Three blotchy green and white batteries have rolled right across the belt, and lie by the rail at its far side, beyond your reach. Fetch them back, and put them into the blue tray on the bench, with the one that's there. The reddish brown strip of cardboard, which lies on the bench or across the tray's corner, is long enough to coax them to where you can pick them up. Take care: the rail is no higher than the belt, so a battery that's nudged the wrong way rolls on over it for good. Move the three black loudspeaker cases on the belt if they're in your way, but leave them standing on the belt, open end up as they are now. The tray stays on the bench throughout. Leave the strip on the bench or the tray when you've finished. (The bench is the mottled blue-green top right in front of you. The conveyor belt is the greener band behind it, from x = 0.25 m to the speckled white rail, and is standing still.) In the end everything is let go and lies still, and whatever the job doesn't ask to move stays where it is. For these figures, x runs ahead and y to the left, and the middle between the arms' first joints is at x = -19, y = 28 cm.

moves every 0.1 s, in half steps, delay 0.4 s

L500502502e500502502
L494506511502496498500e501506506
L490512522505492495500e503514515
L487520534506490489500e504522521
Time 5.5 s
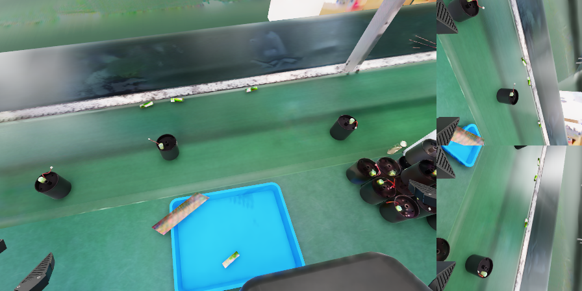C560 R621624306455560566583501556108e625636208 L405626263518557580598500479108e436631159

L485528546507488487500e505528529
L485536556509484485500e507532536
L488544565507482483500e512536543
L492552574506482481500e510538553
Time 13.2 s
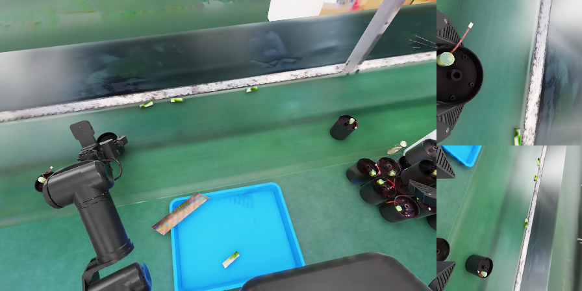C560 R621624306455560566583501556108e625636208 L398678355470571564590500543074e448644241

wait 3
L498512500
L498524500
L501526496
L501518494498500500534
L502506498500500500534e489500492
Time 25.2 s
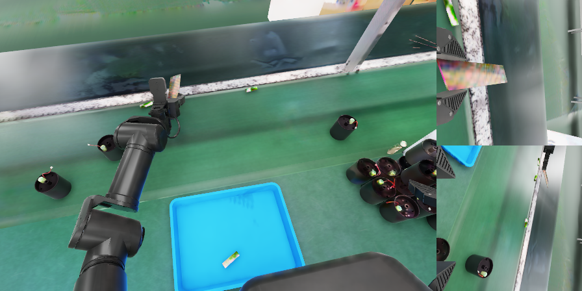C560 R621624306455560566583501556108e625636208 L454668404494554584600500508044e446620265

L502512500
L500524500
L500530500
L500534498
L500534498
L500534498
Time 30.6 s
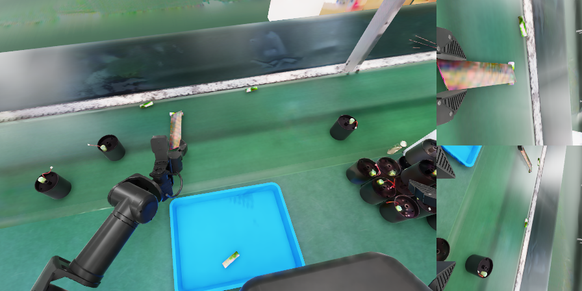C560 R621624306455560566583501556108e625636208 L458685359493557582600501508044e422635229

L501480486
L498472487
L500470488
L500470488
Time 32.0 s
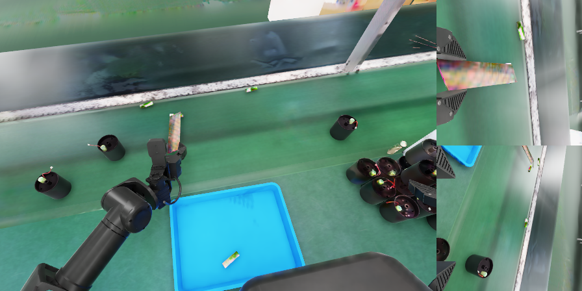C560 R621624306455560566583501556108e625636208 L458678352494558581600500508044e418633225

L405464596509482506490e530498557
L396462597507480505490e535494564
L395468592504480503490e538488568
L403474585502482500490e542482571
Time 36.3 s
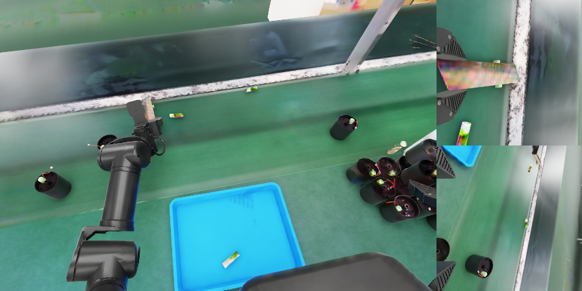C560 R621624306455560566583501556108e625636208 L430685384475567570594500534043e442632253

L511506474
L512506470
L508506477
L508506477
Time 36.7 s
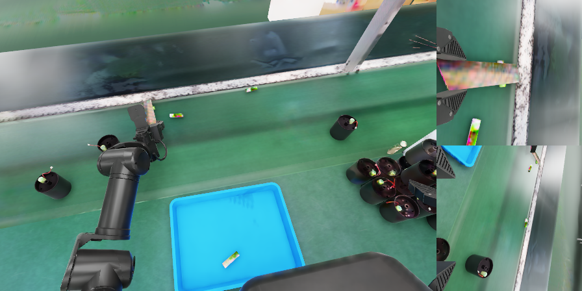C560 R621624306455560566583501556108e625636208 L432685380475567570594500534043e440635249

L509506473
L512506470496500499490
L508506477
L508504477
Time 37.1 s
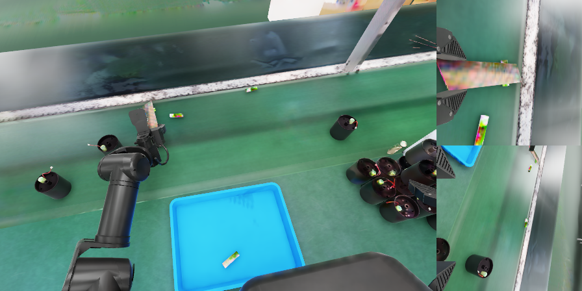C560 R621624306455560566583501556108e625636208 L434685375475567570594500534043e439637245

L509504471
L512506470e488508475
L508506477e489504484
L508506477
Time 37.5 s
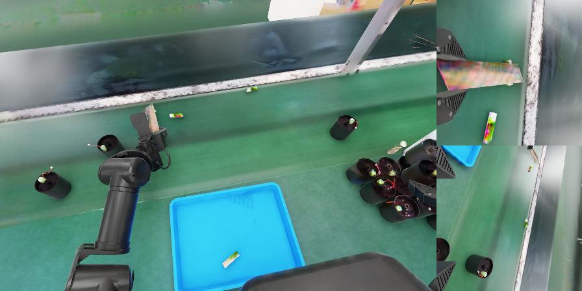C560 R621624306455560566583501556108e625636208 L436685371475568569594500534043e439639242

L511504474
L514504470496500499490
L508504479
L508504479
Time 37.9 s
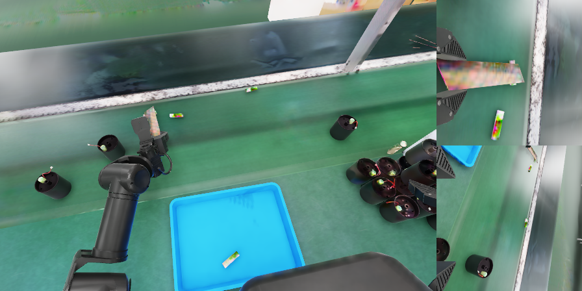C560 R621624306455560566583501556108e625636208 L437685366475569569594500534043e437641238

L511504474
L514506470
L508506477
L508504479
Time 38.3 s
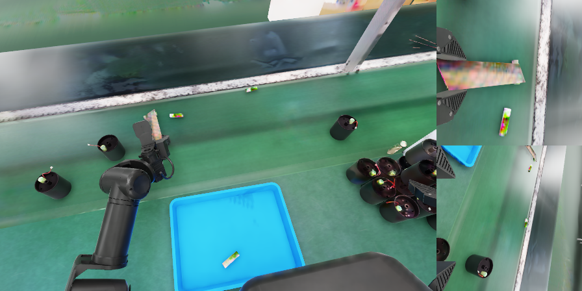C560 R621624306455560566583501556108e625636208 L439685362475569568594500534043e437643235

L508504477
L508504477
L508504477496500499490
L506504481
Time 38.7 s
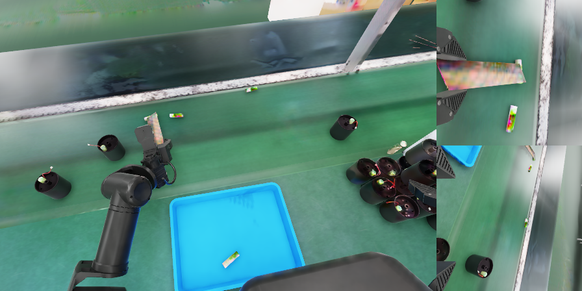C560 R621624306455560566583501556108e625636208 L442685358475569568594500534043e437644231

L505492487
L507482487
L506474489
L506474489
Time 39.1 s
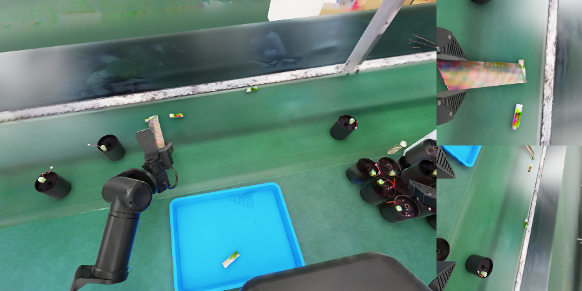C560 R621624306455560566583501556108e625636208 L443685354476570567594500534043e437645228

L507474487
L503484493
L503494496
hold
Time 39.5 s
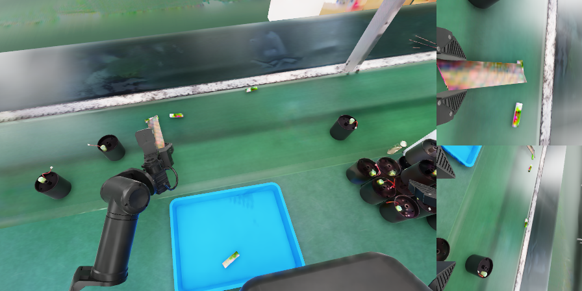C560 R621624306455560566583501556108e625636208 L444681352475571566594501534043e437646228

hold
hold
hold
hold
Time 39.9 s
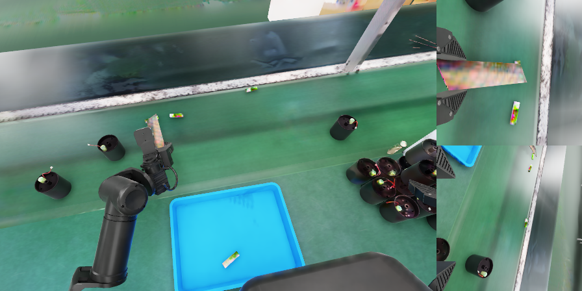C560 R621624306455560566583501556108e625636208 L445678350476571566594500534043e437646227

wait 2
L504498503502502500490e496498499
L510494512504506499490e493496503
L522488522506510499490e490492508
L532480535511514498490e487488514
L543474543513520498490e483484517
L551472544514524499490e480480521
L560466548516528499490e477478524
L567466545516534499490e473474525
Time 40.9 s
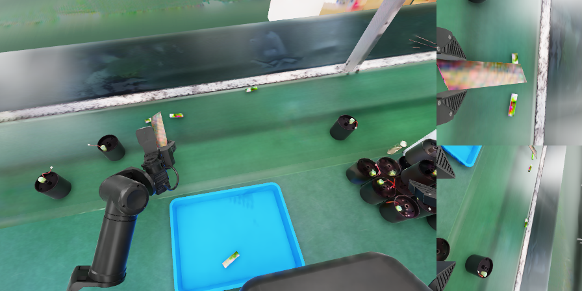C560 R621624306455560566583501556108e625636208 L448677353480569570596498529043e436645228

L571464542516538499490e471470525
L571466534516538501490e469466525
L573468524516542503490e469464525
L571476511515546505490e467462522
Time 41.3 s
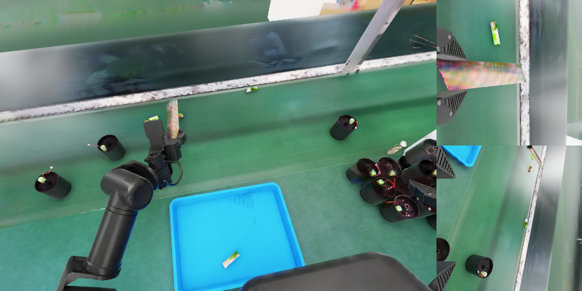C560 R621624306455560566583501556108e625636208 L458672361493562578599494513043e433642231

L565482500513546507490e466460520
L559492487511548508490e466458518
L551498475508550510490e466458516
L538510462506548511490e467458512
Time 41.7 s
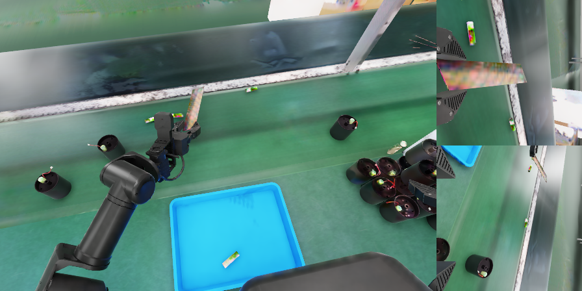C560 R621624306455560566583501556108e625636208 L476664368521551583598493479044e426634237

L525516452502548513490e468458508
L513526441499548514490e470458507
L500526437497546514490e471458503
L487534428493542513490e473460501
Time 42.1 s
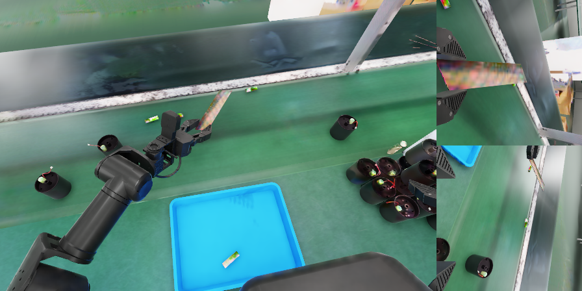C560 R621624306455560566583501556108e625636208 L489662364548547574584500446044e419626240

L477534428493538515490e474464497
L469536427491536515490e478466496
L464530430490534512490e480470496
L459528435490528512490e483472495
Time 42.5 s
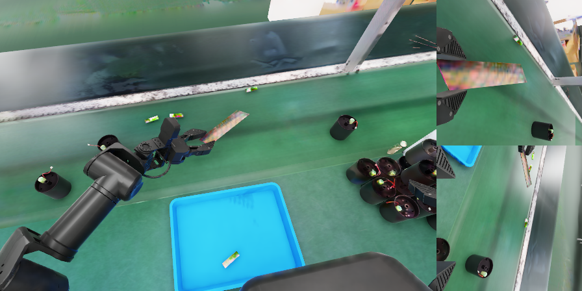C560 R621624306455560566583501556108e625636208 L492667351567552553560505420044e414619241

L459524446492522511490e485476493
L466518453492518509490e489482494
L472514466495514507490e491488496
L483508483497508504490e494492497
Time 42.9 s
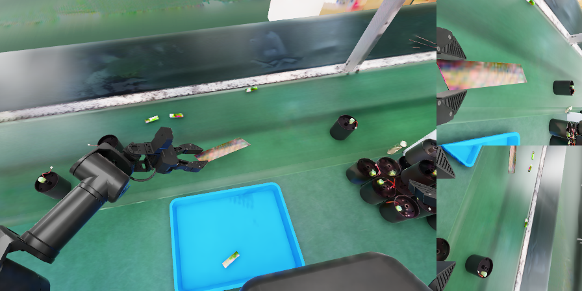C560 R621624306455560566583501556108e625636208 L487673336573561531537503407044e409612240

L491504494e498496500
L494502497
L496500499
hold
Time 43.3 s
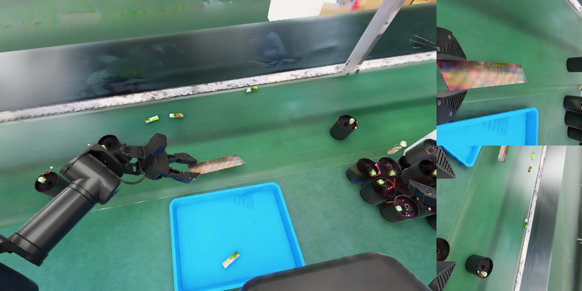C560 R621624306455560566583501556108e625636208 L482676327573566519526500403044e407609239

hold
hold
hold
hold
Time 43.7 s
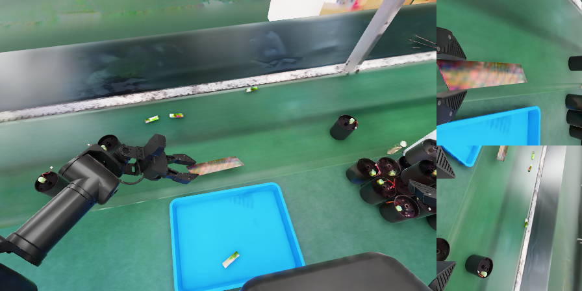C560 R621624306455560566583501556108e625636208 L481677326573566519525500403044e407609239

hold
R497502504e500502502
R490506512502494502500e498504510
R477512524501488506500e496508520
R465518536502484511500e496512530
R450522548502478511500e495514540
R436526557504472513500e493516548
R421530564503468515500e492516555
R404532567505464517500e489516561
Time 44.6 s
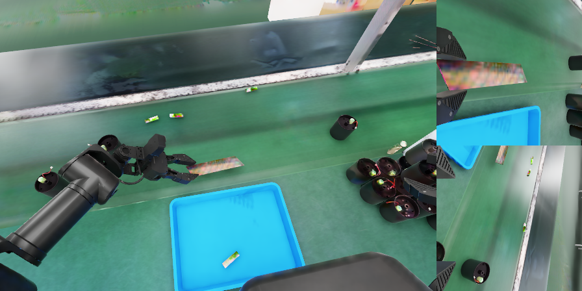C560 R619626309450558564580503560108e625637210 L481677326573566519525500403044e407609239

R389532569505462515500e485516566
R377532569505460515500e484512572
R362530564507458516500e482510574
R353532556507456516500e480506576
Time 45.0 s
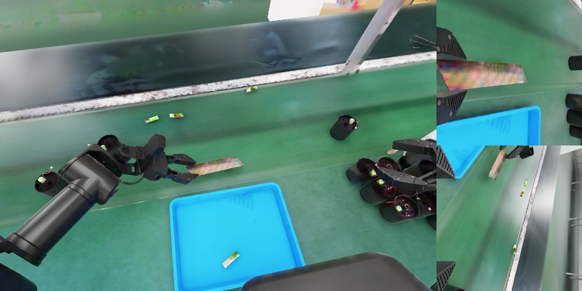C560 R605631321433551554566508575108e623640219 L481677326573566519525500403044e407609239

R347534545506456513500e480502576
R347534534506458509500e480498576
R349536523507460507500e478494573
R355538513505462507500e478490571
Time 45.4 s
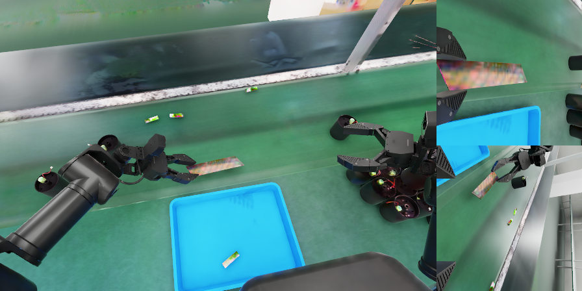C560 R584637332418543538545509589108e620642231 L481677326573566519525500403044e407609239

R365542503505464505500e479486567
R377544495506466501500e482484564
R392548488504470499500e483482560
R409550487502474498500e484482554
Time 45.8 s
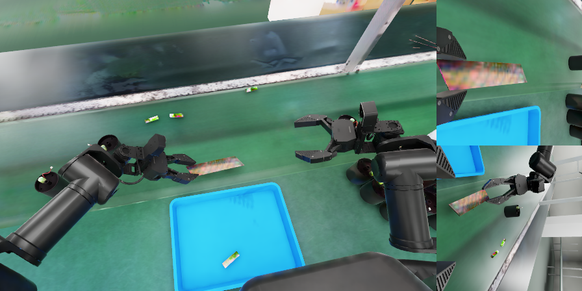C560 R550645340407534511514506599108e616642247 L481677326573566519525500403044e407609239

R426552484503478496500e485482548
R440550485503482494500e488482541
R454544485503484494500e489482535
R468540488503486494500e492484531
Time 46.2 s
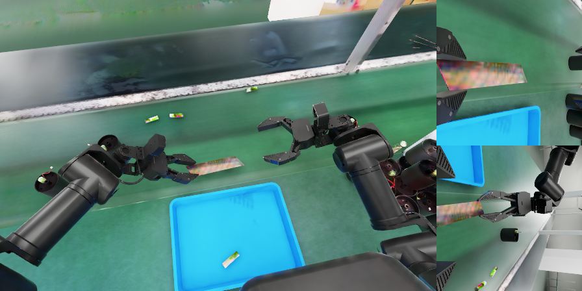C560 R527654339406532491492503600108e612639259 L481677326573566519525500403044e407609239

R479534492503490494500e494486523
R487526495503494496500e497490516
R494514499e498494510
R500506500e499496504
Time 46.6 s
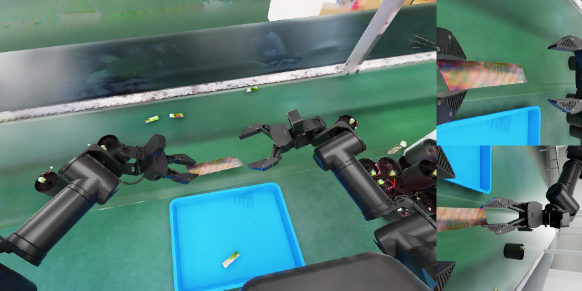C560 R516662336408535481480501598108e610636266 L481677326573566519525500403044e407609239

hold
hold
hold
hold
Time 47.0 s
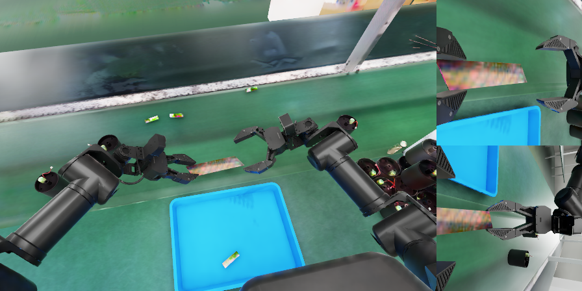C560 R513668334410537477475500597108e609635270 L481677326573566519525500403044e407609239

R502506502500500500460
R502512502500500500460
R502516502498500500460
R500514500500498500473
R502512500500498498490
R500510500
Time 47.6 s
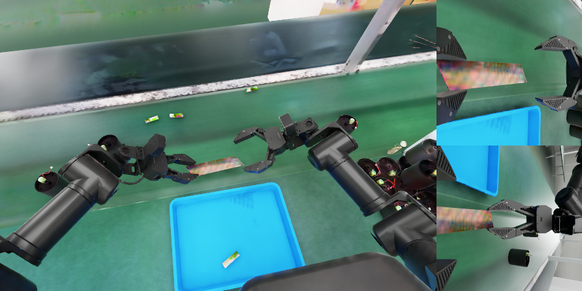C560 R513668335410537478476500597096e609634270 L481677326573566519525500403044e407609239

R498510500
R498510500
R498510500
R498508500
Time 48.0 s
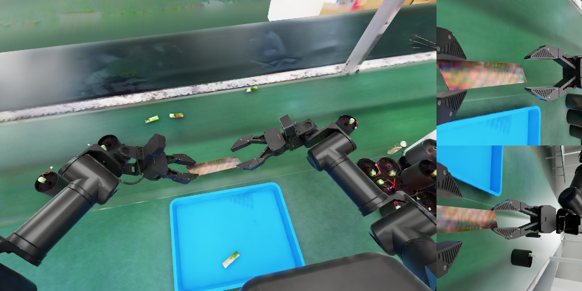C560 R514671335410538477475500597062e608634270 L481677326573566519525500403044e407609239

R498508498
R498506498
R496506497
R496506497
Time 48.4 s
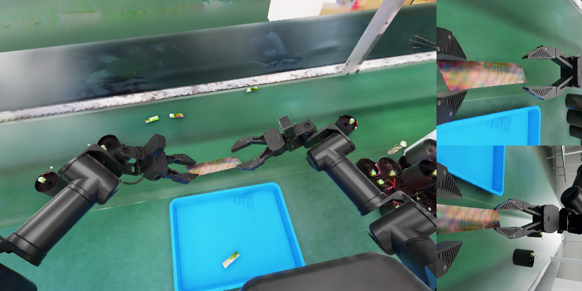C560 R514673336410538477475500597062e607635271 L481677326573566519525500403043e407609239

R498506498
R498508498
R498508498
R496506497
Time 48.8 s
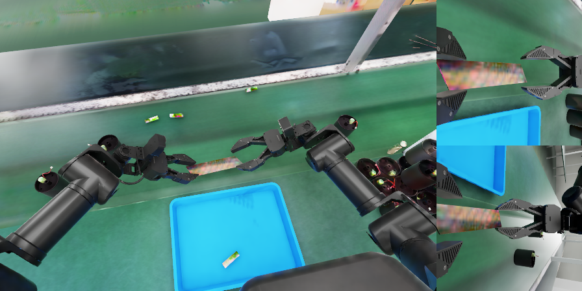C560 R514674335410538477475500597062e607635271 L481677326573566519525500403043e407609239

R498506500
R498506500
R498506498
R496504497
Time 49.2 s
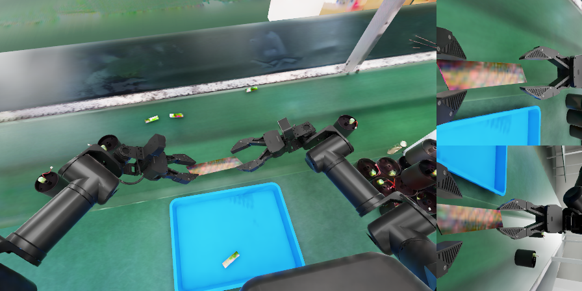C560 R514675335410538477475500597062e606635271 L481677326573566519525500403043e407609239

R496504497500500500460
R496504497500500500460
R498502498500500500460
R498502498500500500460
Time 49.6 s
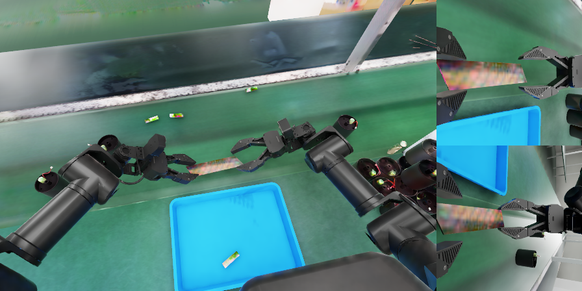C560 R514675336410538477475500597062e606635271 L481677326573566519525500403043e407609239

R498502498500500500460
R498502498500500500460
hold
hold
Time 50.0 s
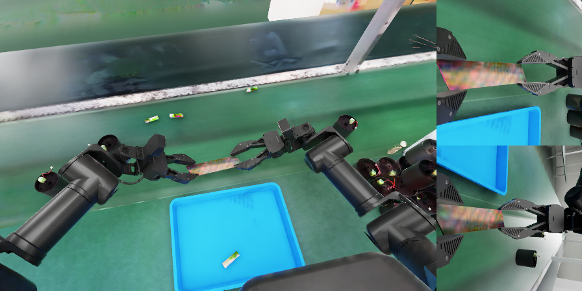C560 R514676336410538477475500597043e606635271 L480677327572566519525500403043e407609239

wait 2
L502498500500500500540
L500498500500500500540
L500498500500500500540
L498500502500500500526
L498500502500500500511
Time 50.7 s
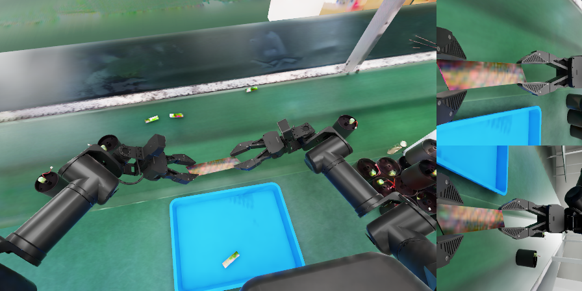C560 R514676335410538477475500597043e606635271 L480677326572567519525500403044e407609239

hold
hold
hold
hold
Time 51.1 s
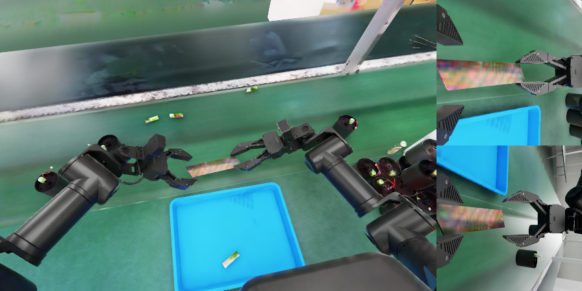C560 R514676335410538477475500597043e606635271 L481677326573566518525500403085e407609239

L496490499
L490478498
L486472497
L486472497
L489472496
L489472496
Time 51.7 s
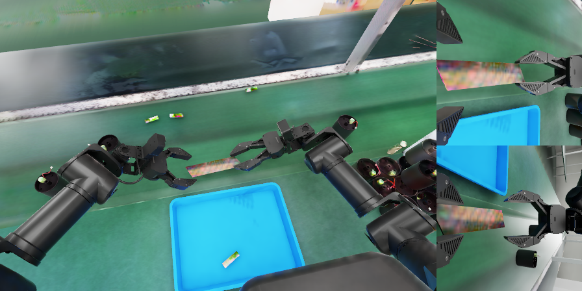C560 R514676335410538477475500597043e606635271 L480675326573566518525500403087e407608239

L490480498
L494492499
hold
hold
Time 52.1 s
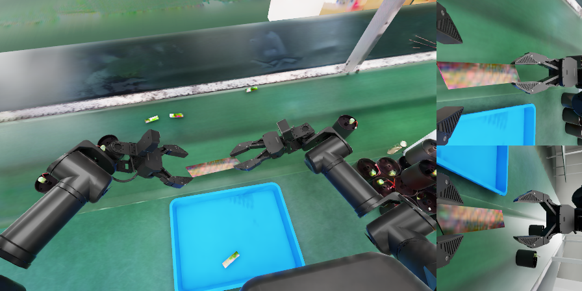C560 R514676335410538477475500597043e606635271 L478670326573566518525500403087e405606237

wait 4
R498498510500502500490e497500504
R493496535500512502490e491498506
R488492575500526502490e484498511
R486486609500538502490e476496518
R490480639502546502490e469492523
